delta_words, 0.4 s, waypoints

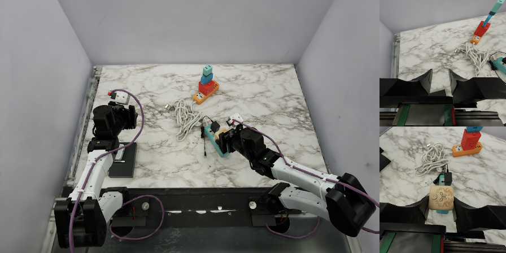R 143 846 429, -50 42 75, 84 3 54, 58. L -241 777 504, 21 34 92, 97 0 -22, 45. Camera 960, 0 87 49, 100 0 0

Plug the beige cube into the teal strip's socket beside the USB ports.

R left 2 up 12 away 12 tipaway 6 cw 2 tipleft 3 close 42 L right 0 tipaway 0
